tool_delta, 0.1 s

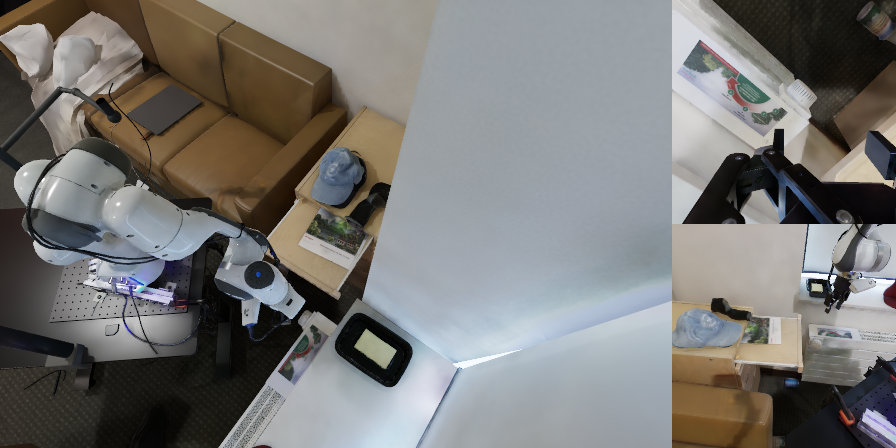R -149 1170 299, 9 100 4, -11 -3 99, 69. Camera 1258, 0 89 45, 100 0 0

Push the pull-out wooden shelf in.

R533535509498496481499
